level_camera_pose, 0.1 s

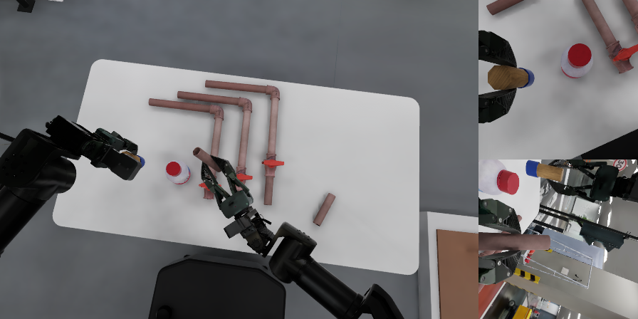R -83 786 162, -55 -3 83, 79 -33 52, 25. L -317 817 175, 9 100 3, -54 7 -84, 32. Camera 964, 0 98 21, 100 0 0
R479697291445497583579467552025 L421704294509600503446507416032

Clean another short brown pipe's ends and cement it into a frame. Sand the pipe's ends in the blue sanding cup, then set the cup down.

R479696291445497583579467552000 L419712295504600501446503416000
